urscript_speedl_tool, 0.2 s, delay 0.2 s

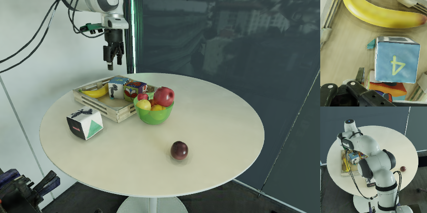R -196 237 778, -4 100 1, 21 0 98, 88. Camera 387, 2 49 87, 100 -3 0

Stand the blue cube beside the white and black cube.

speedl(in_tool([-0.002, -0.003, 0.001, -0.02, 0.00, -0.01]), a=5)
rq_move(0)
